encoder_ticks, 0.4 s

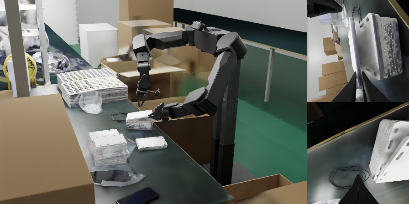R joints -74 37 104 -106 14 62 16, 379 -156 88, 22 10 -97, 32 93 17, 0. L joints 50 -35 -108 101 -33 11 -33, 376 9 81, 65 -67 -36, -24 27 -93, 9. Camera 1004 1740 836, -33 -88 -34, -94 35 0
1208,2469,3233,838,2208,2750,2227,0,2621,1653,821,3192,1677,2174,1668,9

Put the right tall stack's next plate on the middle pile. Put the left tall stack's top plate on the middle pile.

1208,2469,3233,838,2208,2750,2227,0,2618,1652,813,3189,1679,2175,1669,9
